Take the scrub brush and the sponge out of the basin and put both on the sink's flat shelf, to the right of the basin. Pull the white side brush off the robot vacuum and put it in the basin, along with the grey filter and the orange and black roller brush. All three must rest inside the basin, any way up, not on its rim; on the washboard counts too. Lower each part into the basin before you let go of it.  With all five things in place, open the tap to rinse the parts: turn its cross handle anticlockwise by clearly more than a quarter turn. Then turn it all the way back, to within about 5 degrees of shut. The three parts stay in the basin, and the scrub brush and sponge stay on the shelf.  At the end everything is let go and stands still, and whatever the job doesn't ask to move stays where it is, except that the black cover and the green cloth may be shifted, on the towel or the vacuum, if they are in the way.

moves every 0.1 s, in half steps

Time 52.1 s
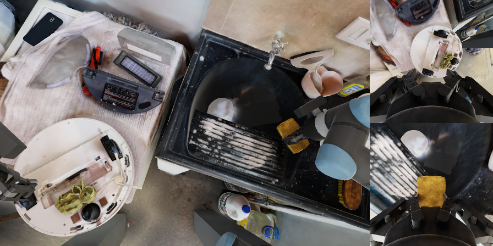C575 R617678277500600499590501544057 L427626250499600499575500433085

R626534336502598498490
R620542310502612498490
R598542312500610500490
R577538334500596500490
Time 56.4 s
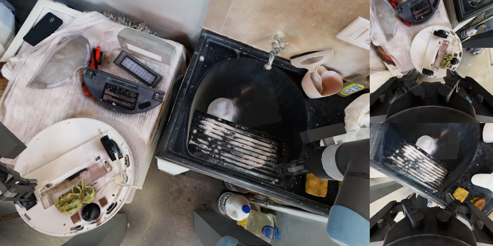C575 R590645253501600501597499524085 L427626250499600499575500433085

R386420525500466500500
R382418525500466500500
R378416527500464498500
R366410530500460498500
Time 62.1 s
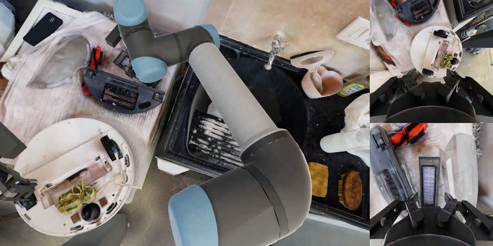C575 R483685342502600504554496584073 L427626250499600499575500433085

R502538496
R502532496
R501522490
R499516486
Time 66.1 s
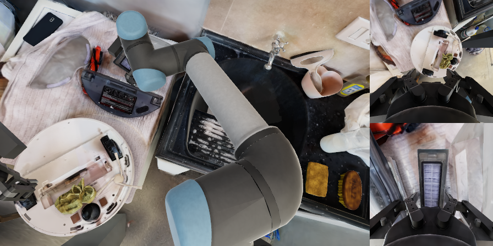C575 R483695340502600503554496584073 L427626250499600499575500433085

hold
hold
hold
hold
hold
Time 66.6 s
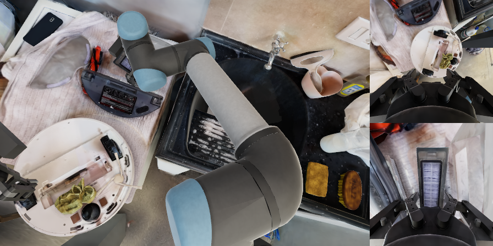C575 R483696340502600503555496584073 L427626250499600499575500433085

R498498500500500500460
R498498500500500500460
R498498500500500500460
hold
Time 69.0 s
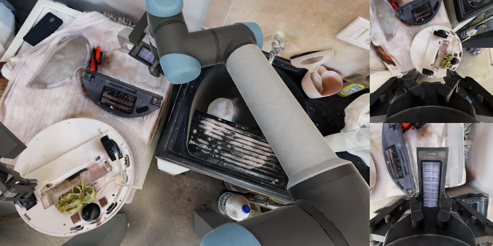C575 R502666334502600503548497588057 L427626250499600499575500433085

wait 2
R514504503
R558508504500498500490
R622514501500494500490
R694520491500490500490
R759528474500486500490
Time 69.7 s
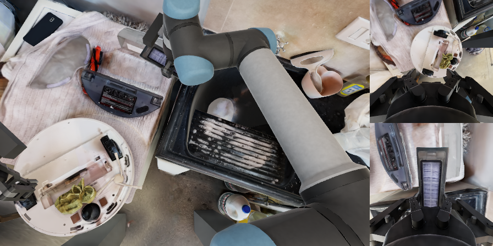C575 R514667334502600503546497589057 L427626250499600499575500433085

R719524475500490500490
R747530453500488500490
R763536426500486500490
R712530436500488500490
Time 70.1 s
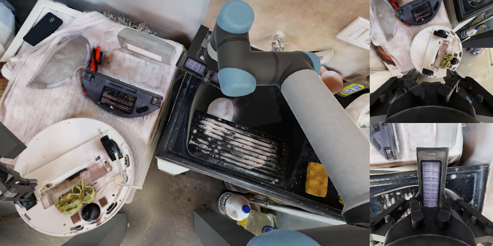C575 R544671329502600503542497591057 L427626250499600499575500433085

R726534410500486500490
R720536393500486500490
R715540377502486500490
R691538377502488500490
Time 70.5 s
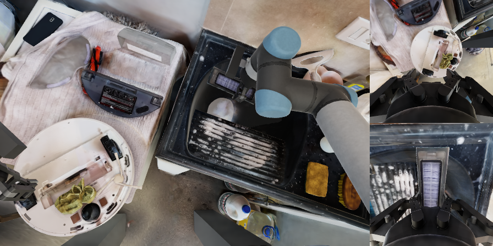C575 R571675317501600503536497593057 L427626250499600499575500433085

R645530399502490500490
R595522429500494500490
R553512458
R528506478
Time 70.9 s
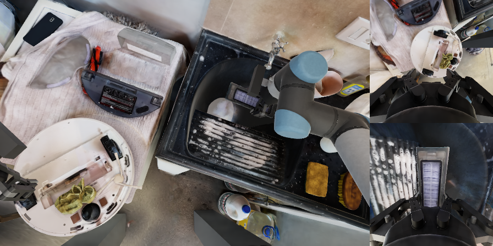C575 R585678307501600503534497594057 L427626250499600499575500433085

R513504489
R506502496
hold
hold
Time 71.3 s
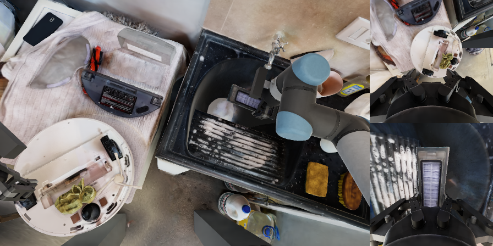C575 R586678306501600503533497594057 L427626250499600499575500433085

R505520510
R518574527
R532652546
R544728555
R537702543
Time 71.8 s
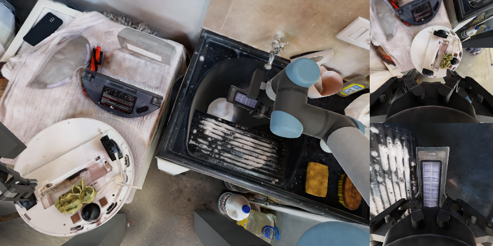C575 R589693311501600503533497594057 L427626250499600499575500433085

R539732535
R536730519
R529704510
R520652502
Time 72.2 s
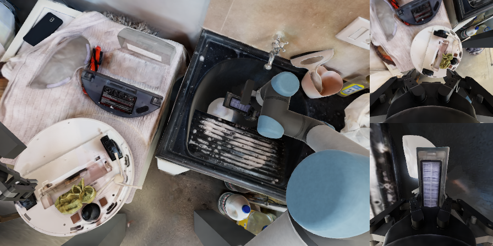C575 R594718314501600503533497594057 L427626250499600499575500433085

R512598499
R506554500
R502528500
R500516500
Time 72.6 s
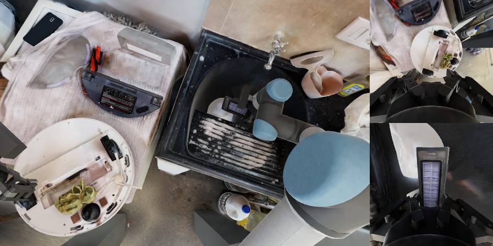C575 R595727314501600503533497594057 L427626250499600499575500433085

R498508500
R498502502
hold
R500496502
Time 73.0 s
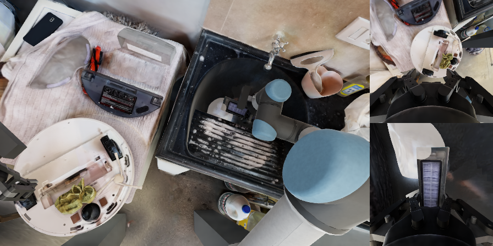C575 R595728314501600503533497594057 L427626250499600499575500433085

R500496502
hold
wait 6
R498498500502500500517
R498500500500500500517
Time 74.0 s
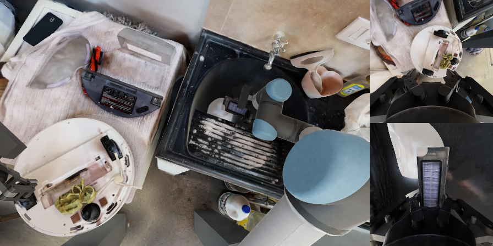C575 R595728314501600503533497594057 L427626250499600499575500433085

R498500500500500500517
R498502498500500500517
R500502498500500500517
hold
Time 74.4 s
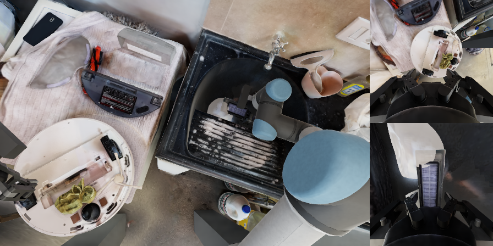C575 R595728314501600503533497594074 L427626250499600499575500433085

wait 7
R500452498
R500406496
R503362486
R508334477
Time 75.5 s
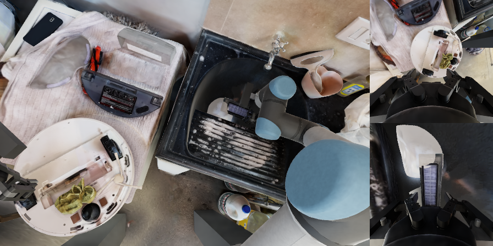C575 R595722314501600503533497594074 L427626250499600499575500433085

R524334446500506500500
R540344419500512500500
R536386425500512500500
R545394410498514500500
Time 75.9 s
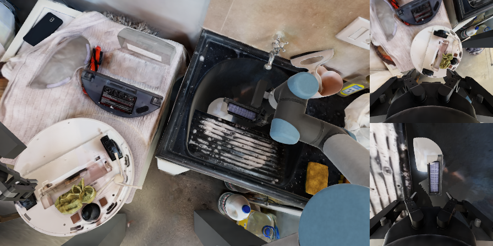C575 R598701306501600503536497593074 L427626250499600499575500433085

R552398400498516502500
R559390385498518502500
R567382375498518502500
R550408400498514500500
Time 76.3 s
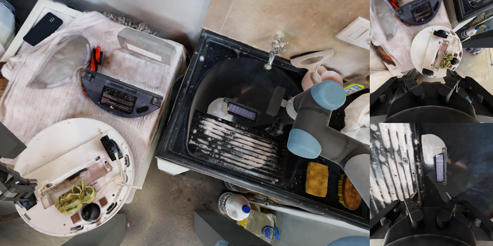C575 R605688294501600502543498590074 L427626250499600499575500433085

R552406398498514500500
R554404394498516500500
R559392383498518500500
R564384373498520500500
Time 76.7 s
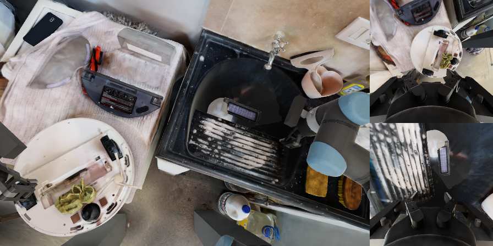C575 R611677281501600501548498588074 L427626250499600499575500433085

R550408400500514500500
R552406396498516500500
R554404392498516500500
R559394381498518500500
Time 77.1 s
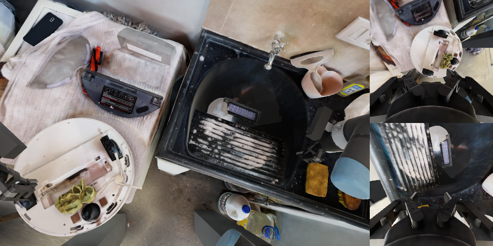C575 R618665269501600501554499584074 L427626250499600499575500433085

R564386373498518500500
R550410398498514500500
R552406396498514500500
R554400394498516500500
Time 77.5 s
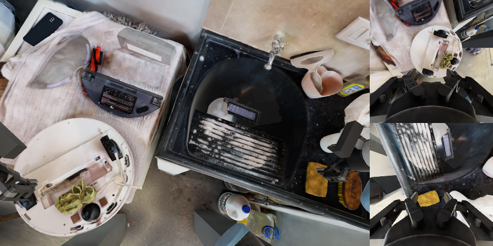C575 R625653255500600500560500580074 L427626250499600499575500433085

R546420416500512500500
R533440439500510500500
R519462464
R511478483
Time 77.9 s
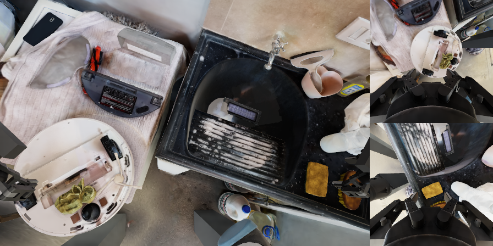C575 R629646247500600500563500578074 L427626250499600499575500433085

R505486492
R504492498
R504494500
R502496500
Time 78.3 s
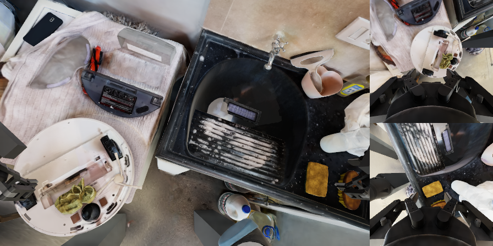C575 R629645246500600500564500577074 L427626250499600499575500433085

hold
hold
hold
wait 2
L500498500500500500461
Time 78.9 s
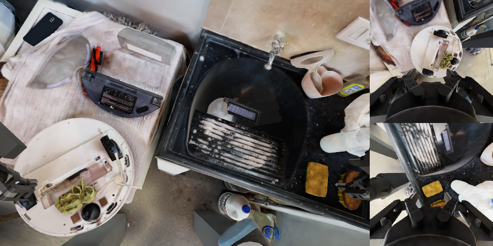C575 R630644246500600500564500577074 L427626250499600499575500433085

L500498500500500500461
L500498500500500500461
hold
L500498500500500500469
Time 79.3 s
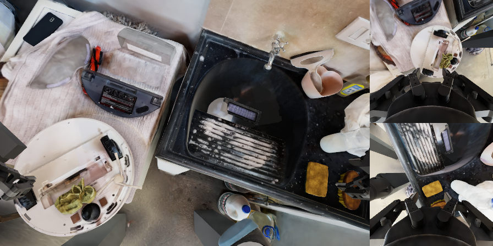C575 R630644246500600500564500577074 L427626250499600499575500433063

L500498500500500500483
hold
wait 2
L506506502
L525520508500494498500
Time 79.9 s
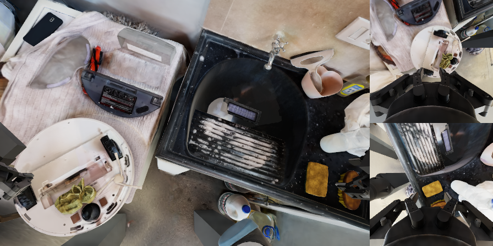C575 R630644246500600500563500577074 L428625251499600499575500433046

L549542514500486496500
L582568520500478494500
L610592520499470492500
L635612514499464490500
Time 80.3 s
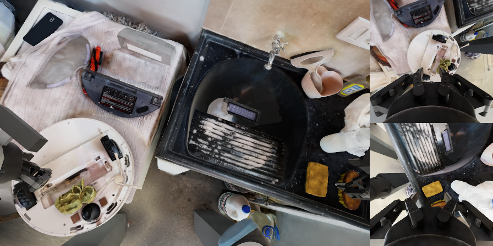C575 R629645246500600500563500577074 L434630252501600500579499438046

L651628502497460488500
L658636490495458486500
L657636476493456487500
L646630465491458489500
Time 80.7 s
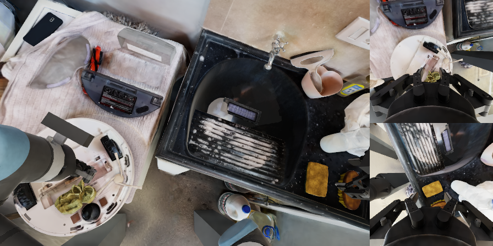C575 R629645246500600500563500577074 L452645253506600499588494452046

L629618456491462491500
L605600456491468493500
L577576462494476494500
L548552472496484496500
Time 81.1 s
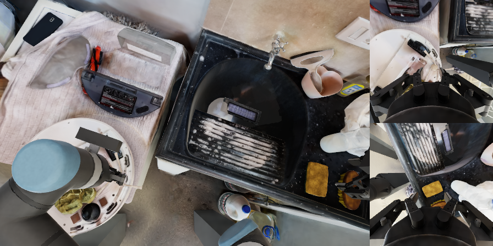C575 R629645246500600500563500577074 L468659248511599497594489467046

L527532482496490498500
L513518489
L506510494
L504508496
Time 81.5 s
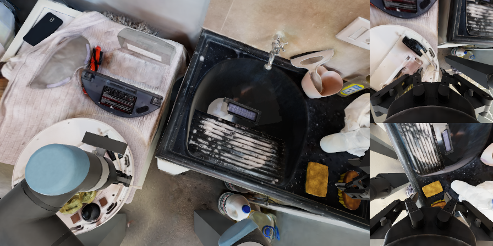C575 R629645246500600500563500577074 L470661247511599497595488470046

L502506496
L500504496
L500504498
hold
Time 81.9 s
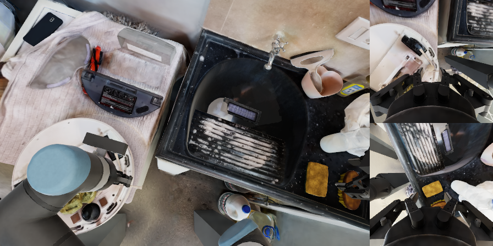C575 R629645246500600500563500577074 L470662247511599496595488471046

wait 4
L502522500
L506564494
L505586492502502500500
L505578492
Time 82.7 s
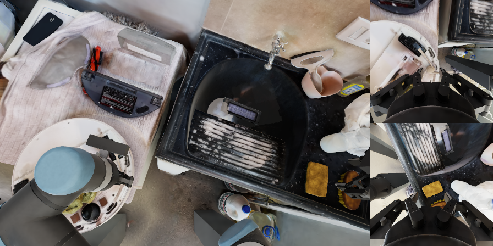C575 R629645246500600500563500577074 L471666246511599496595488470046

L504556494
L500532496
L500516498
L500508498
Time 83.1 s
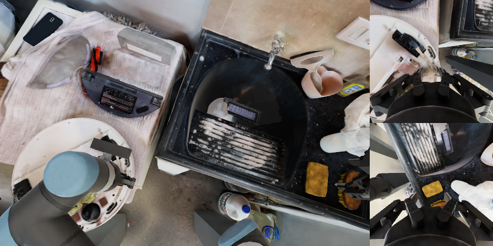C575 R629645246500600500563500577074 L471673245512599497594488470046

L498504500
L498502500
hold
hold
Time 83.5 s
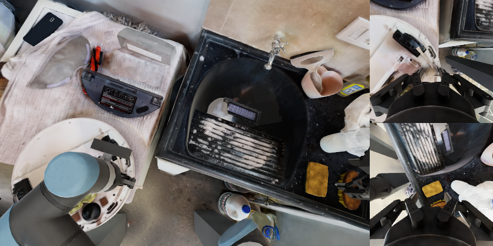C575 R629645246500600500563500577074 L471673245512599497594488470046

L498498500498500500460
L498498500498500500460
L500498500498500500460
hold
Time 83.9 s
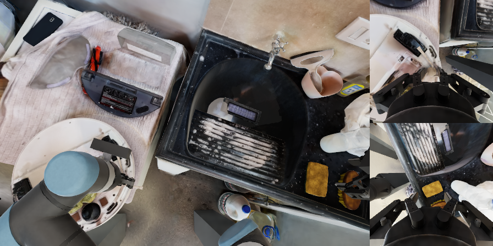C575 R629645246500600500563500577074 L471673245511599496595488470035

L502496500500500500462
L504496500500500498469
L504480500502500498469
L502464500502500498469
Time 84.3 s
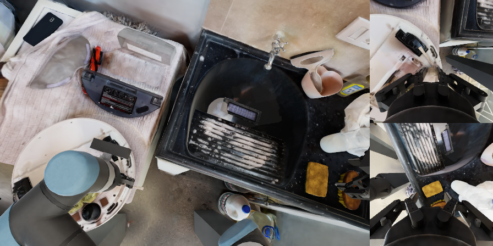C575 R629645246500600500563500577074 L471673245511599496595488470031

L506448502
L510436503
L547418512496498500490
L580406520490496503490
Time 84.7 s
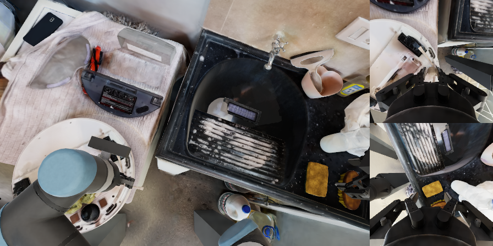C575 R629645246500600500563500577074 L472666246511599496595488470031

L576422518490496505490
L559442513492496503490
L537466509
L520482504
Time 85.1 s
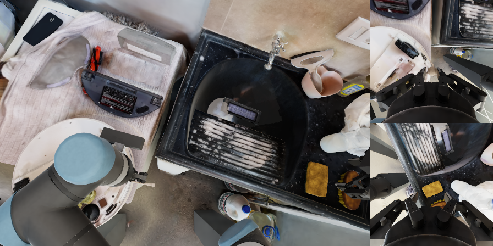C575 R629645246500600500563500577074 L479658248510599492595489472031

L512490503
L508494501
L506498500
L502500500
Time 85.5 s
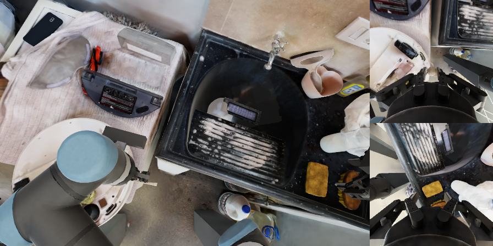C575 R629645246500600500563500577074 L481657248510599492595488472031

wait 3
L506500504
L527496514498500502490
L560490529494498502490
L604484550490498503490
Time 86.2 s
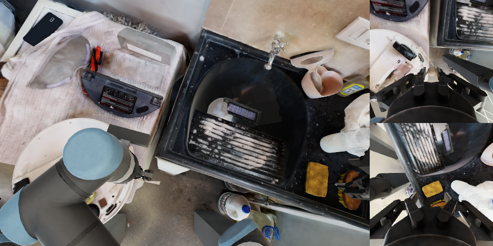C575 R629645246500600500563500577074 L483657249510599492595488472031

L650484569486496503490
L693492583484494503490
L730506595482492505490
L686512576486494505490
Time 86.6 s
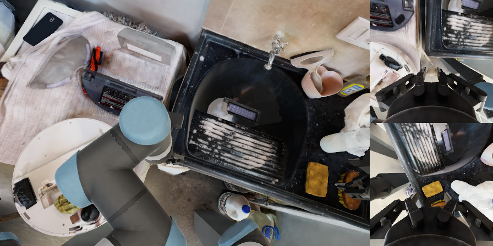C575 R629645246500600500563500577074 L504656259509599486596488475031

L708530576484494505490
L726554575483494507490
L757580577481492508490
L707572558485494507490
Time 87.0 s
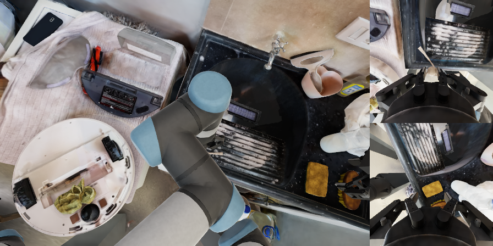C575 R629645246500600500563500577074 L531661268507598479597489479031

L717596552483492507490
L716618542483492509490
L725642535481492510490
L676618525485494509490
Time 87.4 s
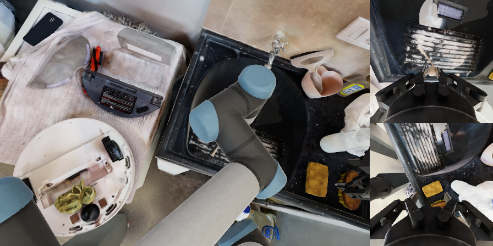C575 R629645246500600500563500577074 L554671273505596473598490482031

L668630515487494509490
L651632506487494509490
L641634501489494509490
L620624497488494507490
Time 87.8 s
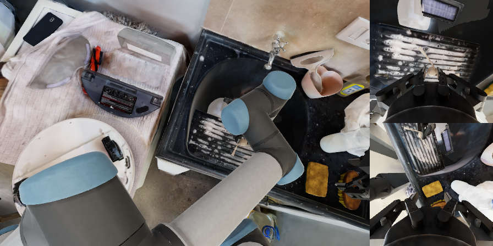C575 R629645246500600500563500577074 L576688275502594467599493485031

L590600495492496507490
L558568494494498504490
L534542495
L516522497
